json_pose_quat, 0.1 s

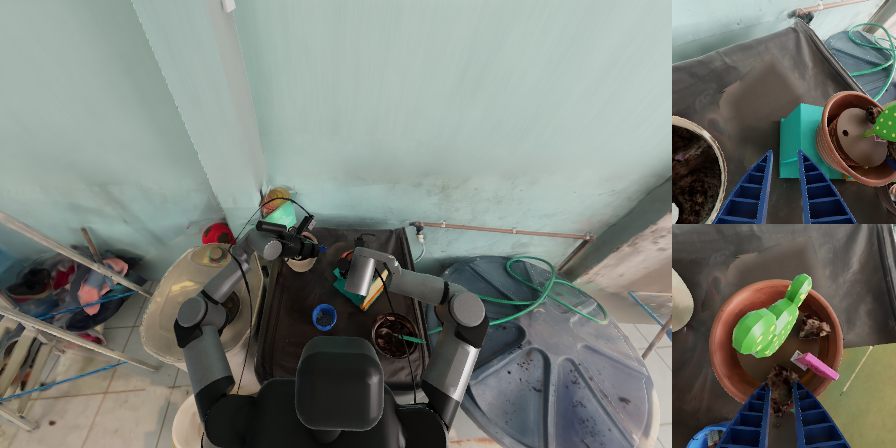R 474 -94 206, 53 -3 -85, -6 -100 0, 18. L 567 37 224, 41 -65 -64, -60 -72 35, 21. Camera -51 -15 1063, 67 0 -75, 2 -100 1
{"right": {"position": [0.474, -0.094, 0.206], "rotation": [0.007, 0.960, -0.028, 0.277], "gripper": 0.018}, "left": {"position": [0.567, 0.037, 0.224], "rotation": [0.288, 0.872, -0.239, 0.315], "gripper": 0.021}}

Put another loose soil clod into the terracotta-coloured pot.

{"right": {"position": [0.474, -0.093, 0.205], "rotation": [0.005, 0.960, -0.025, 0.277], "gripper": 0.031}, "left": {"gripper": 0.022}}
